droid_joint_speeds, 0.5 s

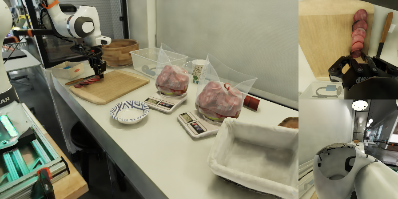R joints 38 28 -9 -130 11 159 17, 472 263 46, 2 3 -100, -7 100 3, 42. Camera 1 -667 416, 59 66 -47, 73 -68 -3

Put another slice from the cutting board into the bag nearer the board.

[-0.27, -0.31, 0.05, -0.20, 0.03, -0.03, -0.27, 0.98]
